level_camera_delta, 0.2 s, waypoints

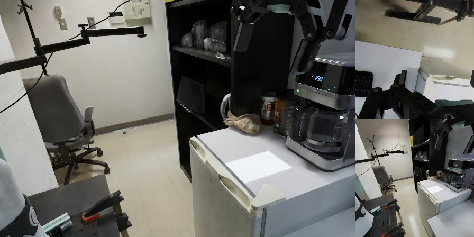R 108 65 304, -23 97 8, -50 -19 84, 88. Camera 518, -3 41 91, 100 7 0

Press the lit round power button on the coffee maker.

R520511505495504496500
